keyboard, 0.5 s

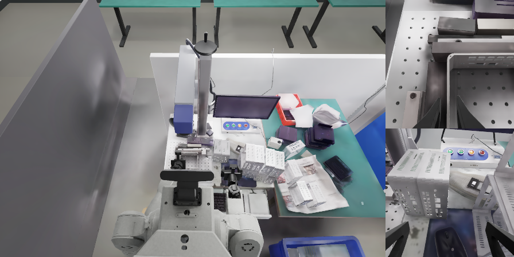R 238 1282 523, 6 40 92, 100 -2 -5, 89. L -119 1372 616, 2 71 71, 100 0 -2, 19. Camera 1431, -1 84 55, 100 1 0

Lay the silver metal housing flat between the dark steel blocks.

L> r20 s2 z9
